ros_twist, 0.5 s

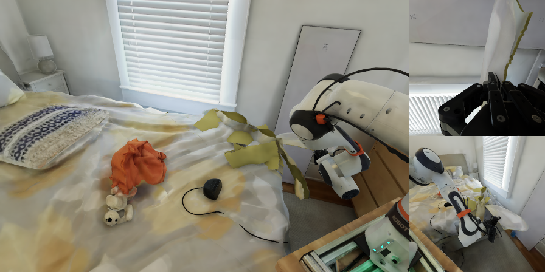R 530 -301 37, 90 -43 -4, -4 2 -100, 6. Camera -68 646 712, 75 -35 -56, -40 -91 4

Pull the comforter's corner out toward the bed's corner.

twist: {linear: {x: -0.001, y: 0.000, z: 0.000}, angular: {x: 0.00, y: 0.00, z: 0.00}}
gripper: {position: 0.000}
